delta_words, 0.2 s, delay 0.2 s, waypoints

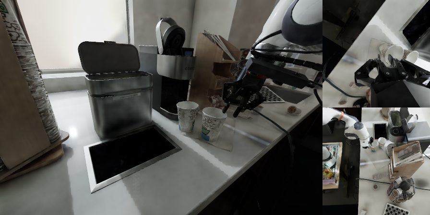R 255 195 412, -23 97 6, -93 -24 26, 36. Camera 320, 2 42 91, 100 -5 0

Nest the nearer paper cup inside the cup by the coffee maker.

R left 9 down 25 away 1 ccw 1 tipright 1 close 30
